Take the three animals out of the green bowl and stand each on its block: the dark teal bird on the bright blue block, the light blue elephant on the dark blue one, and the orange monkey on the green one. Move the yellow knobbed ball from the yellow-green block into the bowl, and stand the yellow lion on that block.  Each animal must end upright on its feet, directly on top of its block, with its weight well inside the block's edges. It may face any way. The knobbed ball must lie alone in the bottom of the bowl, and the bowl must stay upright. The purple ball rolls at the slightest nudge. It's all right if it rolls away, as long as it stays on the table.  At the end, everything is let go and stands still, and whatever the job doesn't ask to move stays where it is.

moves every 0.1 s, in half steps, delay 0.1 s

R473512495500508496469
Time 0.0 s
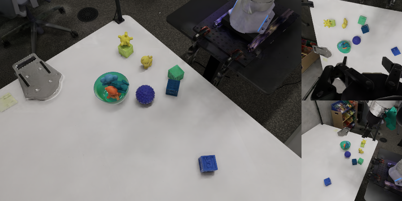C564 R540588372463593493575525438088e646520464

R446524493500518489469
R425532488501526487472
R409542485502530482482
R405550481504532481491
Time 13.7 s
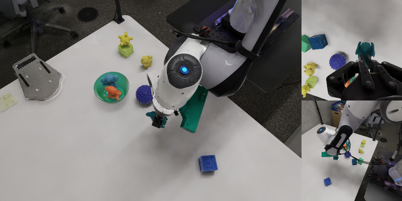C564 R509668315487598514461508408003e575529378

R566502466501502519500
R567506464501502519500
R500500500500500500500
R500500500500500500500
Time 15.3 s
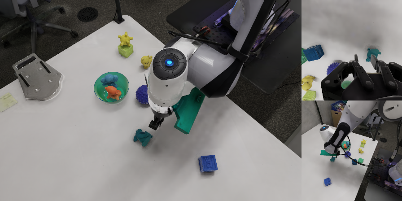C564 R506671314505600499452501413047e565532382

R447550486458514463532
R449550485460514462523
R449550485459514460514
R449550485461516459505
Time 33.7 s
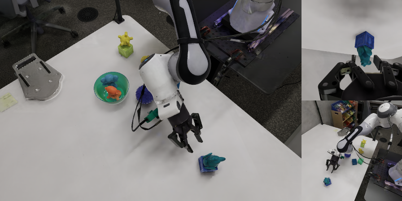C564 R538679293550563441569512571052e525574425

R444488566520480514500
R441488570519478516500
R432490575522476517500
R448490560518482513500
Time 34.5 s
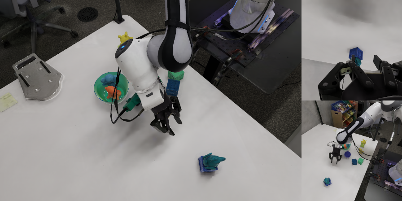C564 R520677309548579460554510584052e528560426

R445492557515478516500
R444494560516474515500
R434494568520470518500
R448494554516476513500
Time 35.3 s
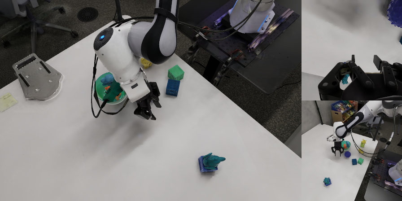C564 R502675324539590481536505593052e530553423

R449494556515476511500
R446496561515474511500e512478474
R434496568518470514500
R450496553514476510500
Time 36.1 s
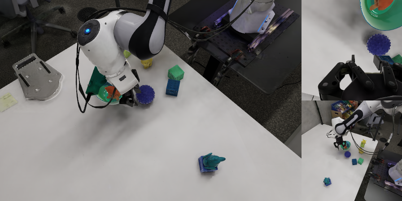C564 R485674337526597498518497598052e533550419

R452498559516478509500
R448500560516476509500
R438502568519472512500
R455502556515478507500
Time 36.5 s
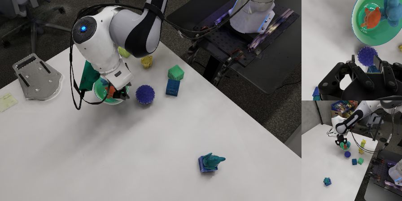C564 R475674345517598507509491599052e533549418

R454504558515478507500
R451504562516476509500
R445506568519474510500
R457506557515480505500
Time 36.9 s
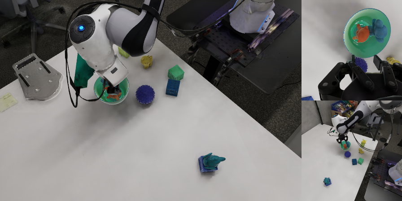C564 R466674352508599515500485599052e533549417

R465510550514482503500
R472514545511484502500
R475518542511484502500
R480520538509486501500
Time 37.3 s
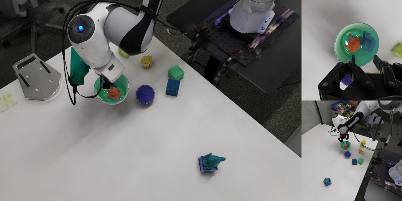C564 R459674359501598521494479598052e533549416

R484520532509488501500
R488520526506488500500
R491520523504490499500
R491520521504490499500
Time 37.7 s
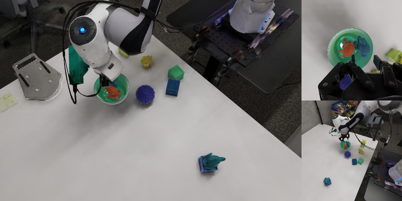C564 R456675363496597526490474596052e533549416

R491522521504490499500
R493522520503492497500
R498520516503494497500
R501520513502494495500
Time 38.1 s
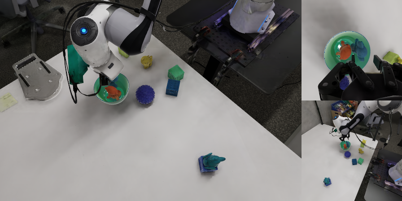C564 R454675365493596527488472595052e533549416

R504520509500496494500
R505520507500496494500
R505520507500496494500
R505520507500496494500
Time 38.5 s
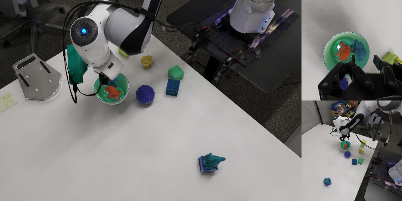C564 R453675365493596528488471595052e533550415

R507518506500498494500
R505516502
R504510499
R502504495
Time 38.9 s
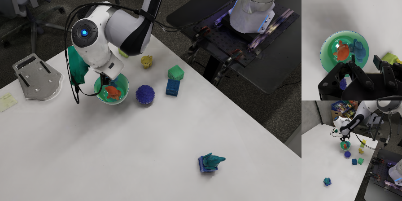C564 R454677366494596528486471595052e533550415

R502500495
R501498497
hold
hold
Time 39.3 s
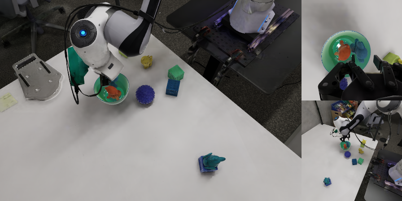C564 R454678365495596527486472595052e532551415

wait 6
R500518506499500503500
R500540511498500505500
R499552513
R499556513
R499548509
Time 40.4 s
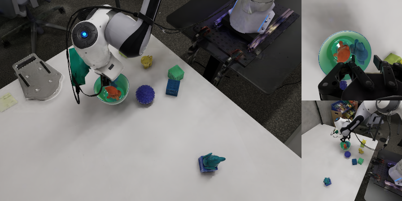C564 R454682367495596527486473595052e532553415

R496536506
R494524502
R492518501498500507500
R491512499498500507491
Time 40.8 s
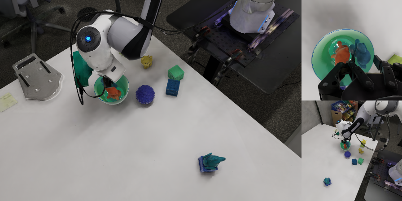C564 R454687369496596527485473595052e531555416

R492508497500500506491
R492506497500500506492
R492504497
R492504497
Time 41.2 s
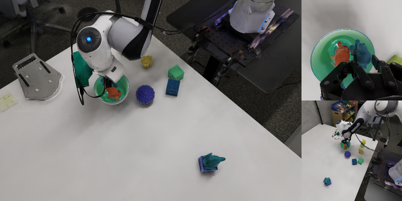C564 R454688369496596527485473595043e531556416

R492504497
R494504496
R497504497
hold
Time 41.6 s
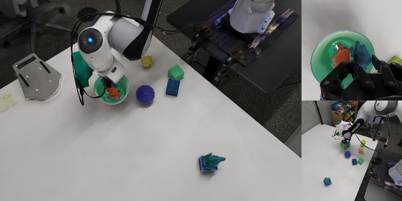C564 R453688369493596527485472595043e531556416

hold
R502500499497502499460
R502500499499502498460
R502500499499500498460
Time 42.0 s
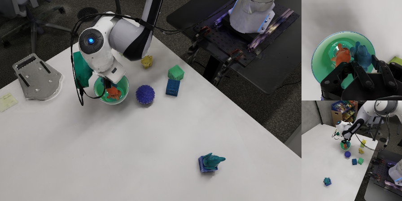C564 R453688368493596527486473595033e530556416

R502500499499500498467
R502500499499500498467
R502500499499500498467
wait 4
R502486499
R502472499
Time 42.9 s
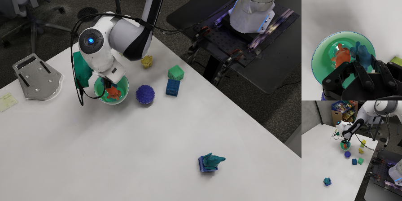C564 R453688368493596527486473595033e531556416

R503444501
R503418503
R505384507
R508358510
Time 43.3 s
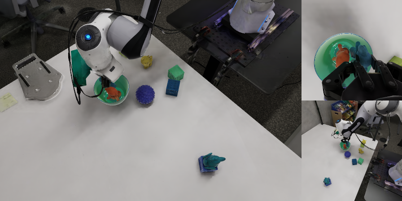C564 R452684367493597525488474596033e531554417

R514384514
R520422518
R525462520504496499490
R525486520503496497490
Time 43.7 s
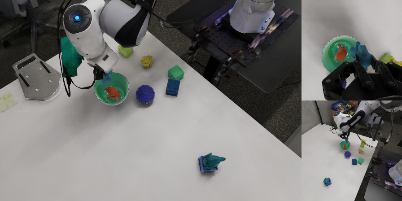C564 R450668366492597525488474596033e534547418

R523492517
R518490514
R513486512
R507486508
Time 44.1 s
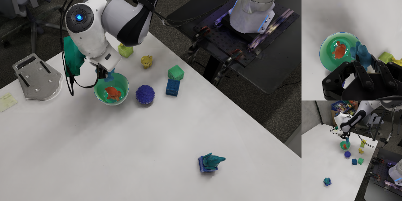C564 R453669368494596526487474596033e535545419

R504488505
R501494502
hold
R497504499
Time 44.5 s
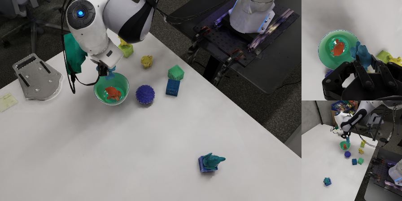C564 R454667369494596526486473595033e536543419

R495506498
R495506498
R495506498
R495504498
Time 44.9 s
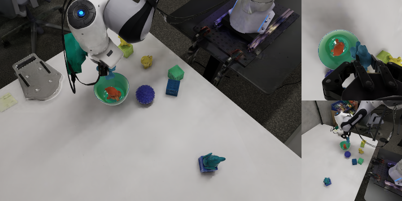C564 R454667369493596526486473595033e536543419

R497504497
R497504497
R497504497
R526496494501500502490
R555488494
R569482495503500503490
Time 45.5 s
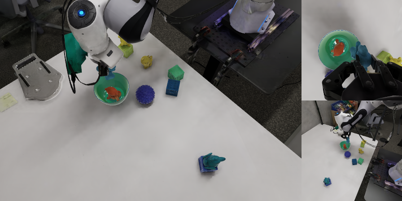C564 R455668368493597525485474595033e537542419

R589476498504502505490
R599470501505504507490
R607472504505504509490
R612476507506504511490
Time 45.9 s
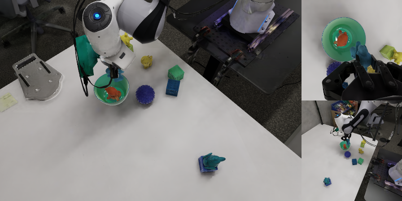C564 R467667366493596526485474595033e540536419

R612480509506504511490
R609482512507504512490
R608486513507502512490
R607488511507502512490
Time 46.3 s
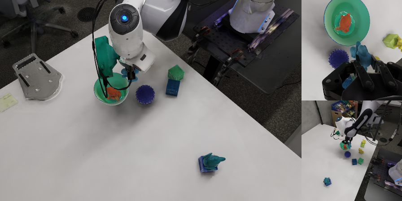C564 R482667365492596527486472595033e546529419

R604490510507502512490
R603492506507502512490
R603494506508500514490
R600494505508500514490
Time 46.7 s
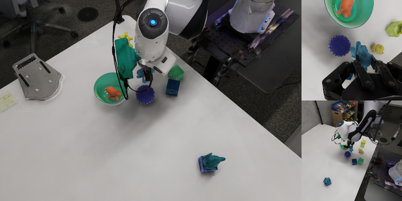C564 R497669365491595529487470595032e551524417

R598498505506500515490
R596502504506500515490
R585502504505500513490
R566500505503500514490
